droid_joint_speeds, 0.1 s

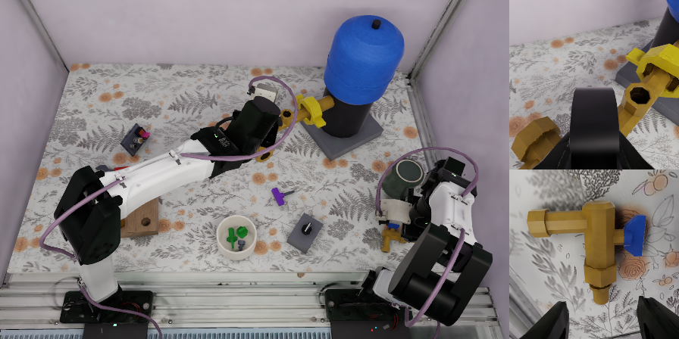R joints -31 74 44 -57 3 -106, 168 -420 72, 2 -9 -100, 96 -26 4, 42. L joints -51 104 87 -18 -28 -19, 385 -50 240, 81 -27 -51, -31 -95 2, 22. Camera -161 4 956, 49 -4 -87, -1 -100 4

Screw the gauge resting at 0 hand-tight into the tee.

[0.00, 0.00, 0.00, 0.00, 0.00, 0.00, 0.53, 0.16, -0.15, -0.24, 0.28, 0.58, 0.46, 1.00]
